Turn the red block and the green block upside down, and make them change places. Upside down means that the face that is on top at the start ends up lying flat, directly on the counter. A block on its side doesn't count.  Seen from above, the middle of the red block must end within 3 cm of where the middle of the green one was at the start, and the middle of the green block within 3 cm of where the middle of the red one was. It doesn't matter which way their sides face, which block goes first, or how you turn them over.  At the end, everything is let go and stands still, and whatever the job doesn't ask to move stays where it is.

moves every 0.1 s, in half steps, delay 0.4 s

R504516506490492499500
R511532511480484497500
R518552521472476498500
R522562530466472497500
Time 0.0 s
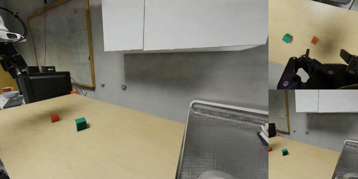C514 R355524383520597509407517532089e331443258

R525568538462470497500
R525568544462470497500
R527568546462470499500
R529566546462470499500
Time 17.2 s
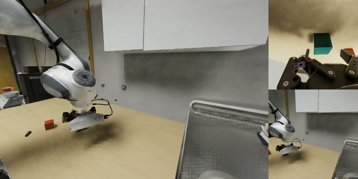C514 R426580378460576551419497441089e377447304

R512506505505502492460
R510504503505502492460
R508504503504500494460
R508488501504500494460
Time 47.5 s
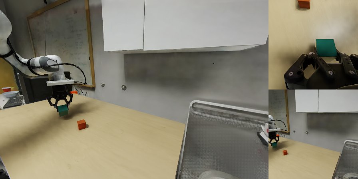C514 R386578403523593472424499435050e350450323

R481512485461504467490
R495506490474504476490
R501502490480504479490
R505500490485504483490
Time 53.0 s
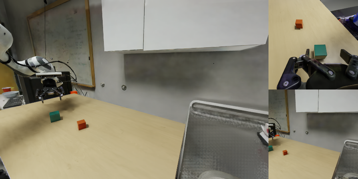C514 R370564405548564440422500438089e337465341

hold
hold
hold
hold
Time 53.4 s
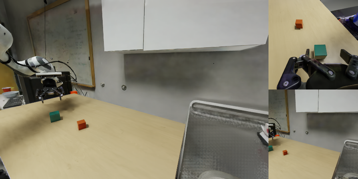C514 R370564405548564440422500438089e337465341

done
